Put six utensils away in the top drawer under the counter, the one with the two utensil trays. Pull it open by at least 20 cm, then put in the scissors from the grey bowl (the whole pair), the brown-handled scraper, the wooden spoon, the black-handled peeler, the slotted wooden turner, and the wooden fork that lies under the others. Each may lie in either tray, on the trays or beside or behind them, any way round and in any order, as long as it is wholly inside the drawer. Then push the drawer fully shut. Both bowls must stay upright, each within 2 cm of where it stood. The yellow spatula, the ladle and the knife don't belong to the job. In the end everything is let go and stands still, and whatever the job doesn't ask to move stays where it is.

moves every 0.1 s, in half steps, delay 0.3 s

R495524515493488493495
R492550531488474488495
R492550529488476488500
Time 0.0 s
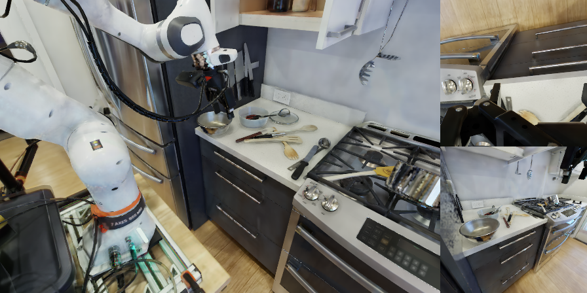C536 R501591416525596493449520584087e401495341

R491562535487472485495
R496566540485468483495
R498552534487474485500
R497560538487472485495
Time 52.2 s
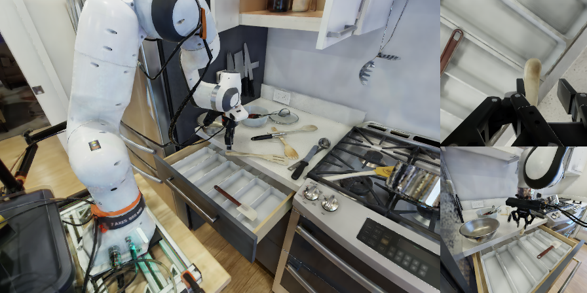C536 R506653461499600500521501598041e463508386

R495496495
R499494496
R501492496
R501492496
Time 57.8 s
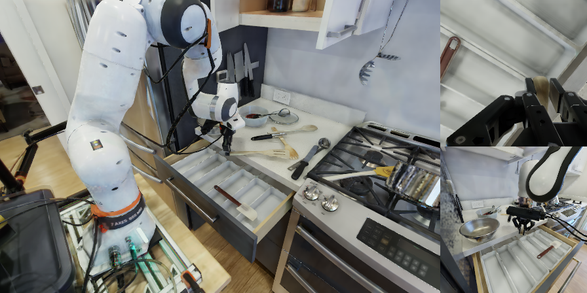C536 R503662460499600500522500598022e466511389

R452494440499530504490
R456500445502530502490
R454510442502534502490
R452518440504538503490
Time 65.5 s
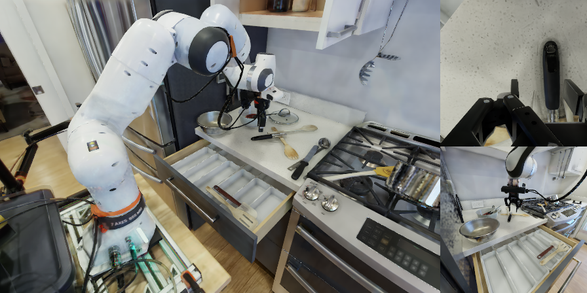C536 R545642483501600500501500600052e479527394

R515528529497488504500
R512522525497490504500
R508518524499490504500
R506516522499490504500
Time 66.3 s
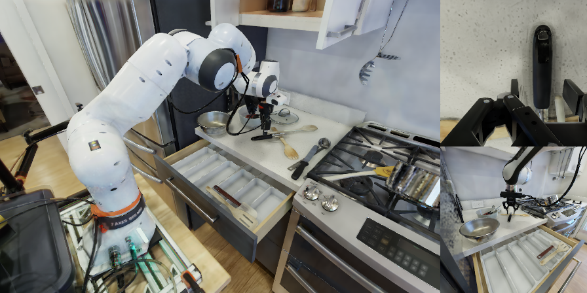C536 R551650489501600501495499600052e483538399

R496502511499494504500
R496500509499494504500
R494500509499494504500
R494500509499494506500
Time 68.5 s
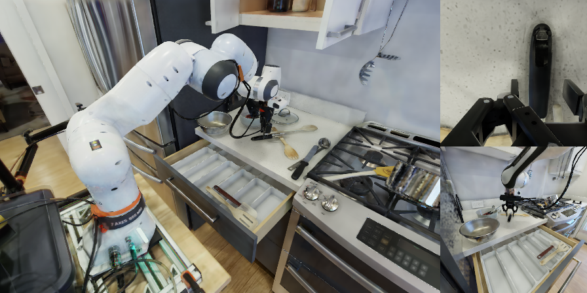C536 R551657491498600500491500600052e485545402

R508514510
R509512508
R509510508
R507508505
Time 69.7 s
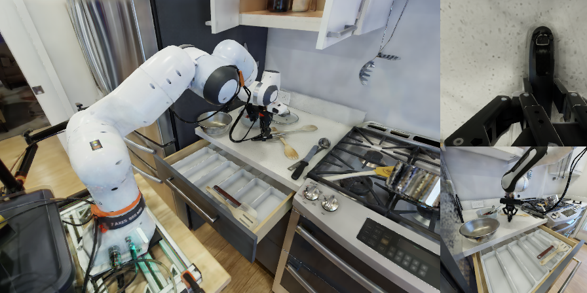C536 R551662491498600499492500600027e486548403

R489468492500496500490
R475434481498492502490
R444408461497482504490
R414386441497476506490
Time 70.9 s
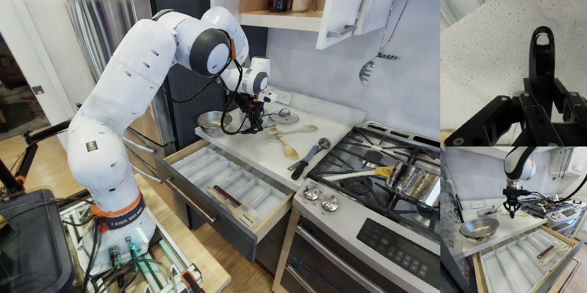C536 R535645482497600498475501597026e479525393

R420456438499484504490
R415456435499482504490
R406456429499480506490
R424460439499486504490
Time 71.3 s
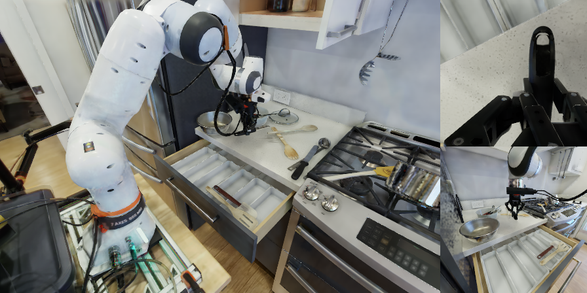C536 R525643476496600497466502594026e475517389

R423458436499484504490
R419458436499484504490
R410458430499480506490
R428462439499484504490
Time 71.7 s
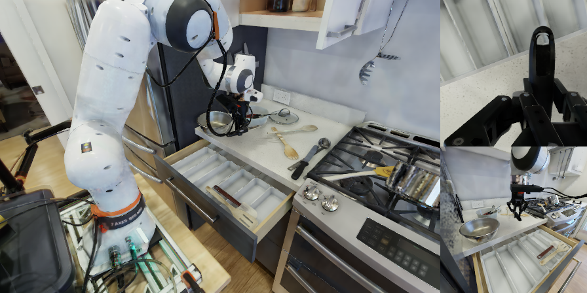C536 R515640470494600496459501591026e469510384

R426462437500484502490
R423462434498484502490
R414460429498482502490
R430466438498486502490
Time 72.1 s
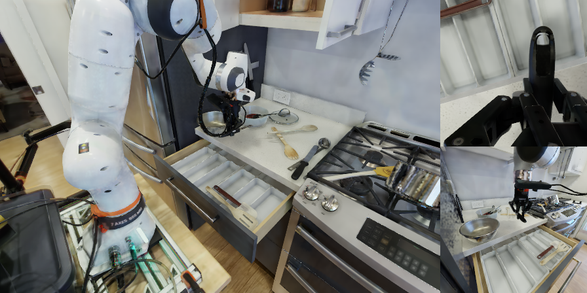C536 R506636464492600495452501588026e462504380

R429472436498484500490
R426480431498482500490
R417488425498480502490
R437488437498484500490
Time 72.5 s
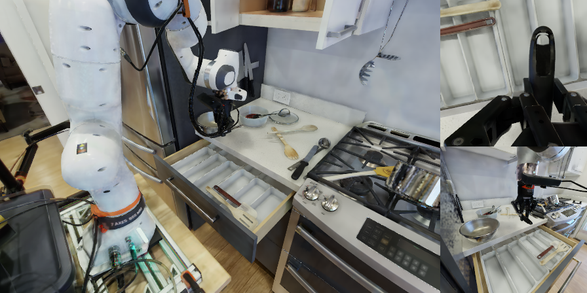C536 R495633458491599494445500584026e454499376

R446512441498486500490
R453536446498488500490
R451558448498486502490
R461576460500490502490
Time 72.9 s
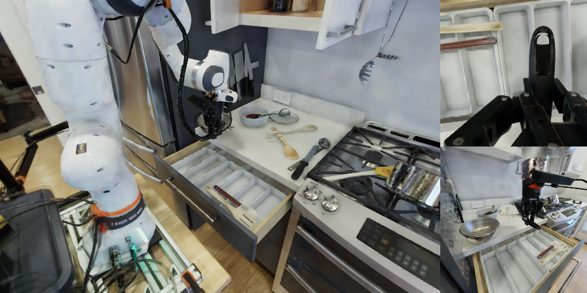C536 R485633452490599492438500579026e446496374

R473588472500490502490
R483596482498492502490
R488576490
R491578494
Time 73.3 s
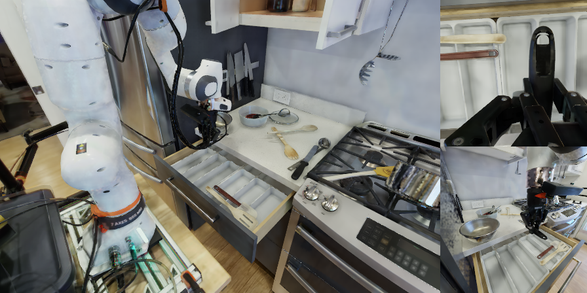C536 R480641446490599492434500575026e446496374

R494582499e560540540
R496590501e560548548
R495570503
R497574506498500500490
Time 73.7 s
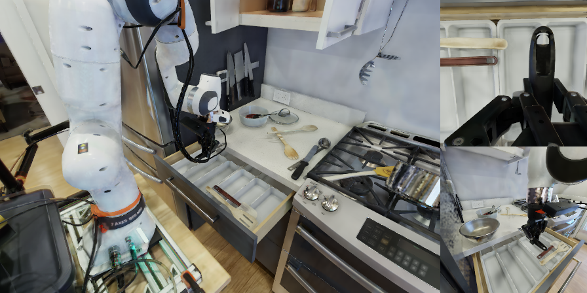C536 R478653444490599491432499573026e455500378

R501578506
R503588507498498500490
R501570506
R500576508
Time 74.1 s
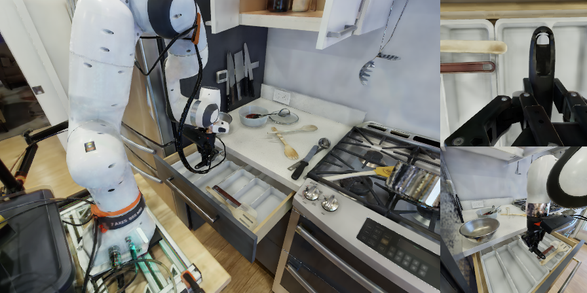C536 R478665443490599491431499573026e463507384

R502580509
R502586509
R500572508
R500564508
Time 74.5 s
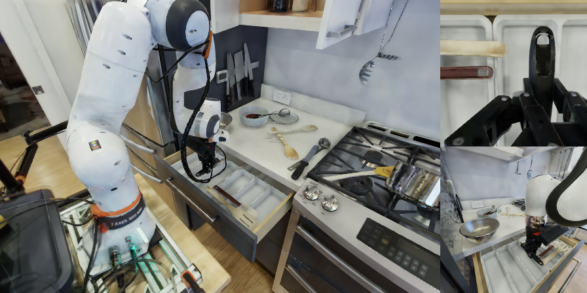C536 R478676443490599491430499572026e468514391

R502554509500500500490
R504548509
R502540509
R502534509
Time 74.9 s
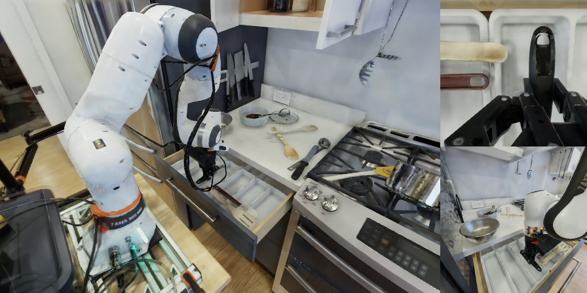C536 R477687443489599490430499572026e472522397

R500528508
R500522508
R501520506
R503518507
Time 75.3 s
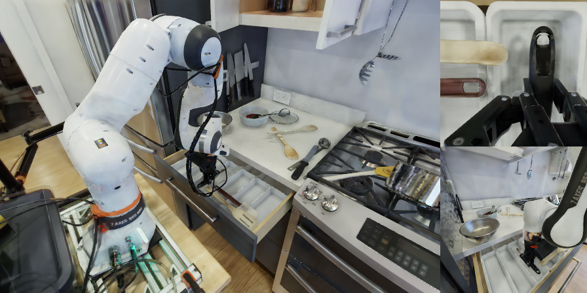C536 R478694443489599491430499571026e474527401

R503518507
R501514506
R501508506
R501502506
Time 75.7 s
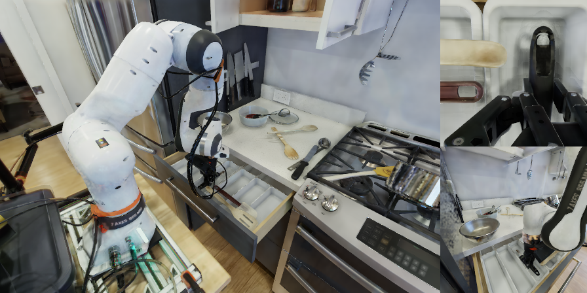C536 R478697443489599491430499571026e475530402

R501498506
R501496506
R499496504
R499498504
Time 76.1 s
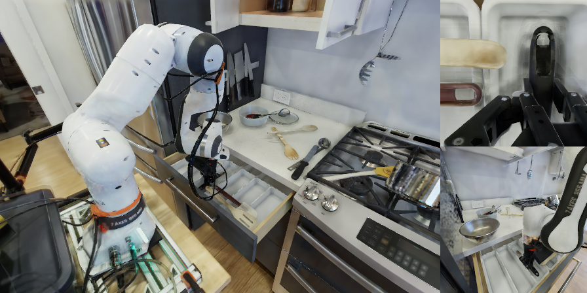C536 R478699444489599491430499571026e475532403

hold
hold
hold
hold
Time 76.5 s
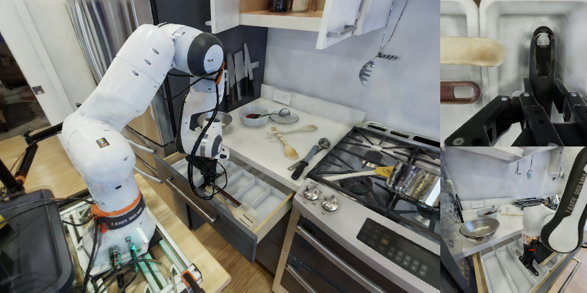C536 R478698444490599491430499571026e475532403

hold
R498498498498498500514
R498498498498498500514
R498496498498498500514
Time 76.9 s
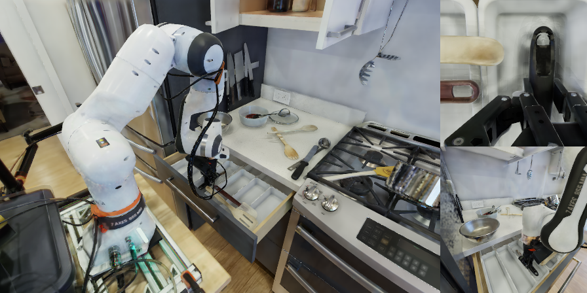C536 R478698444490599491430499572026e475532403

R500496498498498500508
R504458499500500500500
R506420499
R510372500500502498500
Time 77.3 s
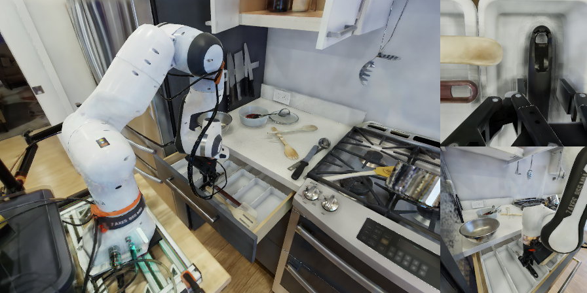C536 R478698444490599491430499571040e475531403

R511338496500504498500
R510318488500506498500
R503360476
R503364472
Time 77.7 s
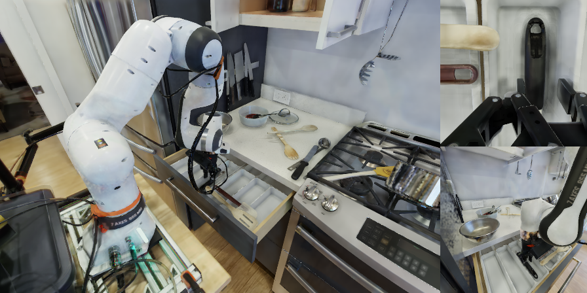C536 R479690448490599492430499572040e474526399

R520372481502504500500
R539364499504506499500
R561388510507508497500
R568414515507508495500
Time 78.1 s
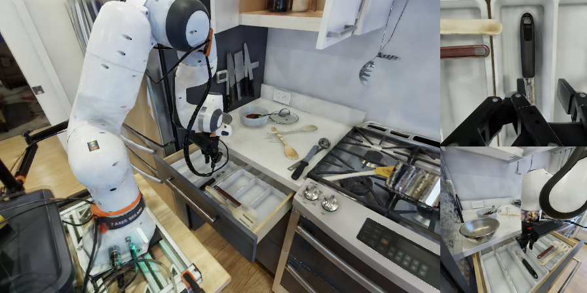C536 R482669450492599493433500574040e467512388

R571442524507508497500
R551466520504506499500
R554482527506506501500
R563490534506508501500
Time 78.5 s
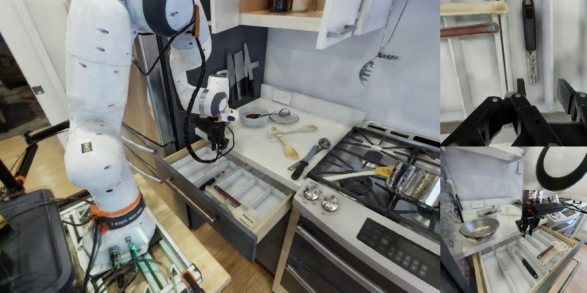C536 R492653453496600497437500578040e461504381

R574496541506510501500
R562502536506510501500
R566506539506510501500
R569508544506510501500
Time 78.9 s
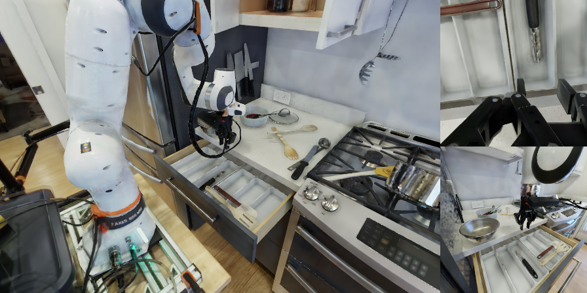C536 R501649457499600500440499580040e462504380

R578506550506512499500
R563506543504510499500
R567508543504510499500
R571508546505510497500
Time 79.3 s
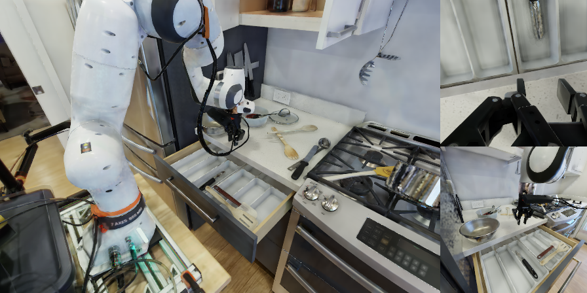C536 R511648463501600504445497583040e466507382

R582506550505510497500
R568506539504508499500
R571508542505508497500
R575508545505510497500
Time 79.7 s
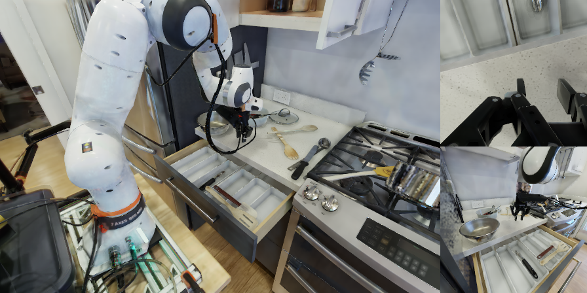C536 R521647469503600508449495586040e470511384

R584506551505512497500
R569508542503510496500
R571508544505510497500
R575508547505510497500
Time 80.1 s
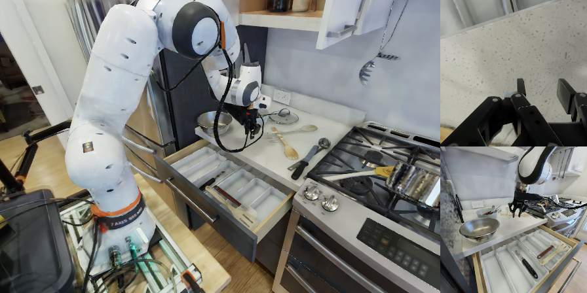C536 R532646475506599511454493588040e474516386

R584508551505510497500
R571508542505508497500
R575510545505508497500
R578510548505510497500
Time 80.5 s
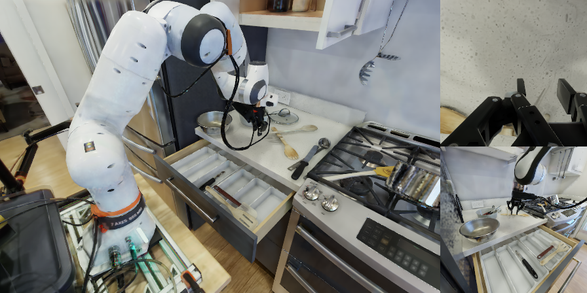C536 R542645481509599514459491591040e478521389

R588508551505512495500
R573510544505510497500
R575514547505508497500
R580516550505510495500
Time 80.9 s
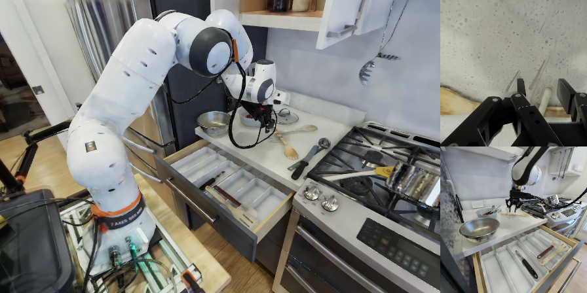C536 R553645487512598516463489592040e481527392

R588516553505510495500e520588545
R575516547505508495500
R567522545505508497504
R555526541506508499500
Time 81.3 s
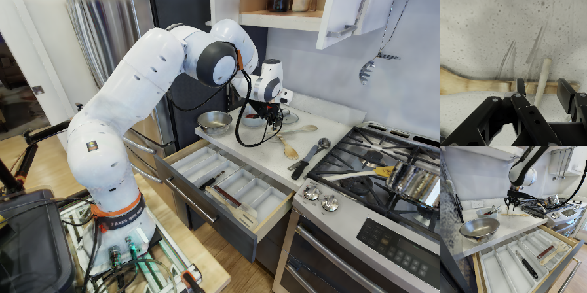C536 R563644492516597518468488594040e484535396

R550526538506508501500
R545524533506506501500
R537520529506504501500
R532518526504504501500
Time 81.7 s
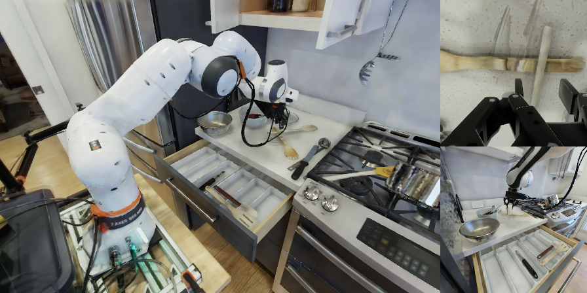C536 R572646497520596519471487595044e486544400

R526516523
R522514523504502501500
R521514520
R521514518504502503500
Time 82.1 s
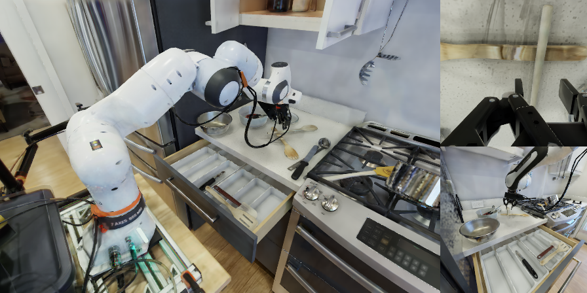C536 R577648500521596520473486595044e487551402

R517514516
R512510512
R508510512
R504508509
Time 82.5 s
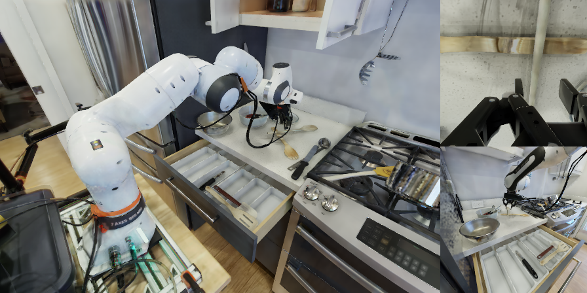C536 R580649502522595520474486596044e487555403

R503508507
R501508506
R501506504
R501504504
